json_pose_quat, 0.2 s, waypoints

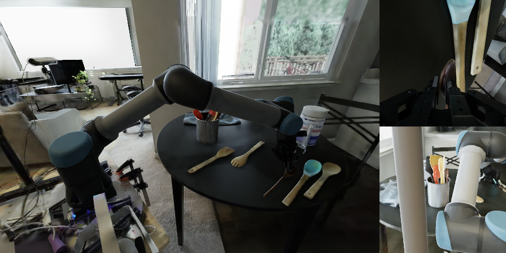R 653 -473 52, -43 -39 -81, -16 -85 50, 8. Camera 7 -570 509, 60 67 -45, 73 -68 -3
{"arm": {"position": [0.653, -0.473, 0.052], "rotation": [0.236, 0.942, -0.136, -0.196], "gripper": 0.008}}

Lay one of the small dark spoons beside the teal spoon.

{"arm": {"position": [0.652, -0.474, 0.030], "rotation": [0.233, 0.942, -0.134, -0.200], "gripper": 0.020}}
